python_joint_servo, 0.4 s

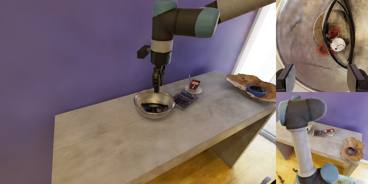R joints -150 -57 84 -116 -90 -11, 525 454 174, 0 0 -100, 65 -76 0, 50. Camera 138 768 477, 73 -40 -56, -49 -87 -1
arm.servo_j([-2.624, -0.999, 1.459, -2.029, -1.570, -0.196])
arm.gripper.move(0.050)

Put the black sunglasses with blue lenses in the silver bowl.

arm.servo_j([-2.626, -1.000, 1.455, -2.027, -1.569, -0.197])
